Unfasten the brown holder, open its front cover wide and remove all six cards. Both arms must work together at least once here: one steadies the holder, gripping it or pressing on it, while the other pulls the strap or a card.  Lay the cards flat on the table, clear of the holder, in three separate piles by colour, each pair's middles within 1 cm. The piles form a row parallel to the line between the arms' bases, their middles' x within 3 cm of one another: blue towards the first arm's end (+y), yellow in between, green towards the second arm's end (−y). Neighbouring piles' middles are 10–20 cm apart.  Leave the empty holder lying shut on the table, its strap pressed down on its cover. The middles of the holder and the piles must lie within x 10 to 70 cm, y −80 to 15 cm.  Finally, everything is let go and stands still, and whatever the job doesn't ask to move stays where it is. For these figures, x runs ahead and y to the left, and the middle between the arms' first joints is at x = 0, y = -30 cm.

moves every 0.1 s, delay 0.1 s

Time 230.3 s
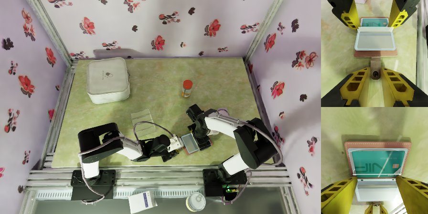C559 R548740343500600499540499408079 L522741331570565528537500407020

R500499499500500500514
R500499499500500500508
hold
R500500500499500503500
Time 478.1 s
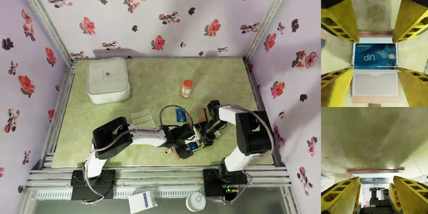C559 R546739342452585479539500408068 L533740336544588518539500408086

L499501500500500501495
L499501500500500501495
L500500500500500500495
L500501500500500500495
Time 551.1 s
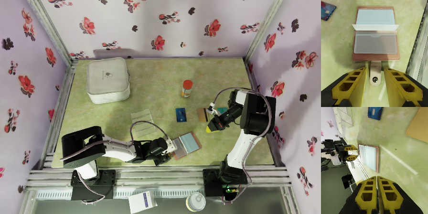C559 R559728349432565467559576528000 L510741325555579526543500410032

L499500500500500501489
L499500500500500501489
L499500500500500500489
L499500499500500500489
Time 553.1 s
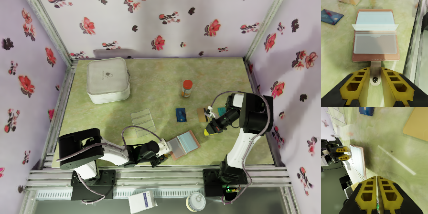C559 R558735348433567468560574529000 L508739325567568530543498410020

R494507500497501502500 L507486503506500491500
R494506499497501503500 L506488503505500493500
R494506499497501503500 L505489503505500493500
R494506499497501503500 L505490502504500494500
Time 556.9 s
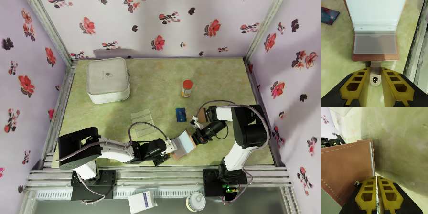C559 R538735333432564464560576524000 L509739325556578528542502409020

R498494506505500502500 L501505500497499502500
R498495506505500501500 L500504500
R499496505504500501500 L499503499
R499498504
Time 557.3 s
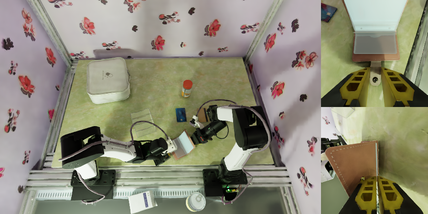C559 R537734334432565466560576526000 L509740325555579526542501409020

hold
hold
hold
R496497500
R493493498
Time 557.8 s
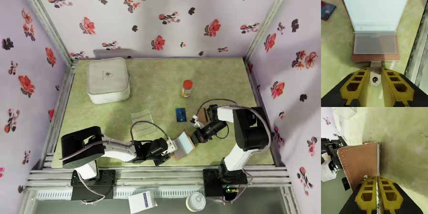C559 R537733335431565467559576527000 L509741325554580526542500409020

R489488496
R487485496
R485486494
R484488493
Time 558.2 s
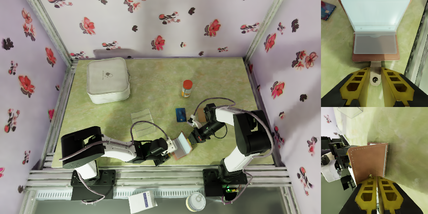C559 R533729333432565467558576529000 L509741325554580526542500409020

R484493492498502500500
R485497492498503500500
R487503493498503499500
R489507496498503499500
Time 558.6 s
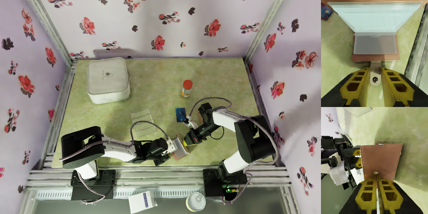C559 R528727330432565466558576529000 L509741325554580526542500409020

R492507500499503500500
R495508502
R496510503
R496511502
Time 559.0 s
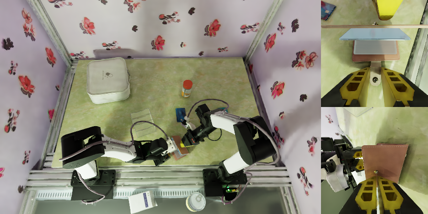C559 R526728330431565467559576528000 L509741325554580526542500409020

R497513502
R498514502
R499515502
R499512501
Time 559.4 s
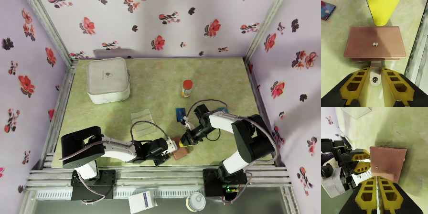C559 R525731332431565468558576528000 L509741325554580526542500409020

R500509499
R500507498
R501507497
R501507497
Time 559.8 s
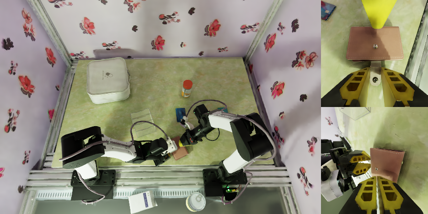C559 R524731332431565468558576529000 L509741325554580526542500409020

R501507497
R501506498
R501503499
hold
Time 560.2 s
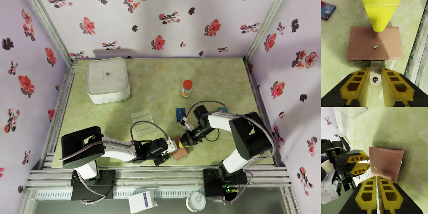C559 R524733331431565468559576527000 L509741325555580526542500409020

hold
hold
R501502502 L500500500500500500514
R502503504 L500500500500500500512
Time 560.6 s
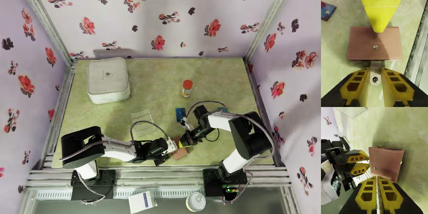C559 R525733331431565467559576527000 L510740325555579526542500409024

R503506506 L498500500500500500508
R503506508 L496500499
R502505508 L494501498
R501504509503500501500 L492501497
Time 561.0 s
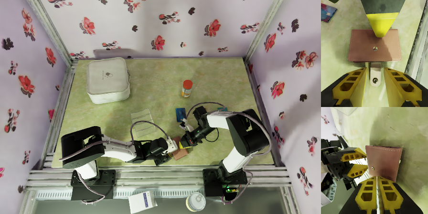C559 R525736331432564465560576524000 L510740325556579526543500409032

R502504508504500500500 L491502496
R503505507504499499500 L490502496
R505506506503499498500 L490503496
R507508504503499496500 L489505495
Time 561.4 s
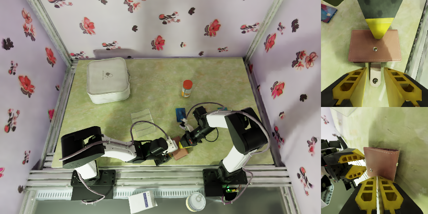C559 R525736331432564465559576525000 L510740325556579526543500409032

R506508504503500496500 L489505495
R506507504503500496500 L489505495
R507507504503500496500 L489504495
R506507504503500496500 L489505495
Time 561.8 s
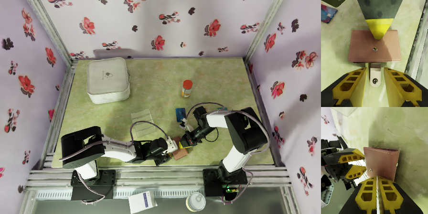C559 R525736331432564465559577525000 L510740325556578526543500410032

R506507504503500496500 L491503496
R506507504503500496500 L494501497
R506507504503500496500 L496501498
R506507504503500496500 L497501498
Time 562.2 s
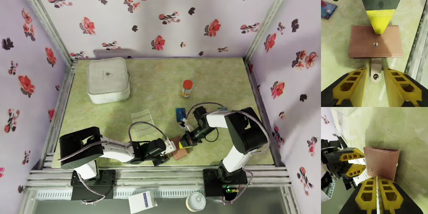C559 R525736331432564465559577525000 L508741325556579526543500410032

R506507504503500496500 L499501499
R506507504503500496500 L499501499
R506507504502500496500 L499501499
R506507503502500496500 L499501499
R506507504502500496500 L498501499
R506507504503500496500
R506507504503500496500
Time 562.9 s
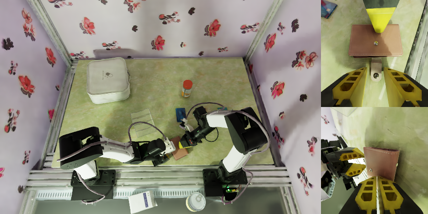C559 R525736331432564465559577525000 L507741325555579526543500410032

R506507504503500496500
R506507504503500496500
R506507504503500496500 L501501500500500500495
R506507504502500496500 L501501499500500500495
R506507503502500496500 L501501499500500500495
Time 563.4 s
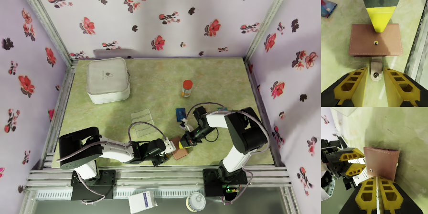C559 R525736331432564465559577525000 L507741325555579526543500410029

R506507503502500496500 L501501500500500500495
R506507504503500496500 L501501500500500500495
R506507504503500496500 L501501500499500500495
R506507504503500496500 L501501500500500500495
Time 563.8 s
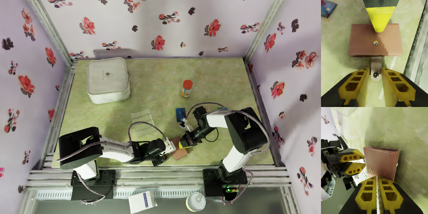C559 R525736331432564465559577525000 L507741324555579526542500409021

R506507504503500496500 L501501501500500500495
R506507504503500496500 L501501501500500501495
R506507503502500496500 L500501501500500500495
R506507503502500496500 L501501500500500500508
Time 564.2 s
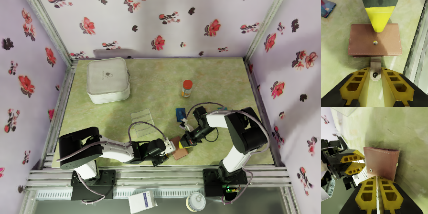C559 R525736331432564465559577525000 L507741324555579525542500409020

R506507503502500496500
R506507504503500496500
R506507504503500496500
R506507504503500496500 L500498501
R506507504502500496500 L500495501
R506507503502500496500 L501493500
R506507504502500496500 L501490500
R506507504503500496500 L503487501
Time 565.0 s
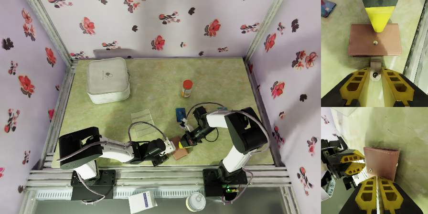C559 R525736331432564465559577525000 L507741324555580525542500409020

R506507504503500496500 L504484502
R506507504503500496500 L506482503
R506507504503500496500 L508480503
R506507503502499496500 L511480504
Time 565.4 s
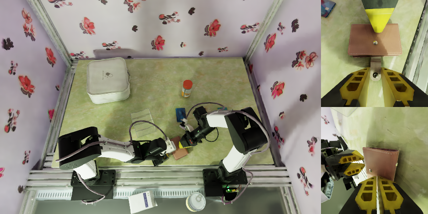C559 R525736331432564465559577525000 L507740324553581525542500409020

R506507503502499496500 L513479505501500497500
R506507503503499496500 L515478506502500496500
R506507504503500496500 L517478507502501495500
R505507503502500496500 L519478508502501494500
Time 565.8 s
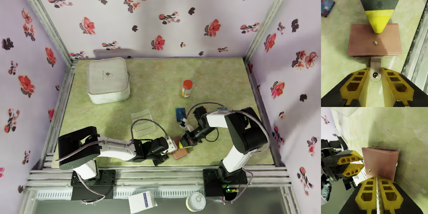C559 R525736332431564466559577526000 L508739324550583524542500409020

R506507503502500496500 L522477509503500493500
R506507503502499496500 L522478510503500492500
R506507503502499496500 L522479510503501492500
R505507503503499496500 L522479509503501491500
